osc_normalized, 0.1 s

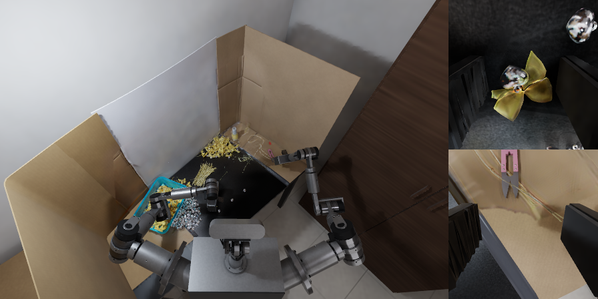R 578 -303 93, 42 9 -90, 21 -98 0, 60. L 335 104 2, 0 0 -100, -100 10 0, 51. Camera -163 24 1342, 55 2 -83, 1 -100 -1

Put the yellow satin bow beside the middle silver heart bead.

[0.000, 0.000, 0.000, 0.000, 0.000, 0.000, -0.68, 0.001, -0.002, 0.014, 0.000, 0.000, 0.000, -0.56]
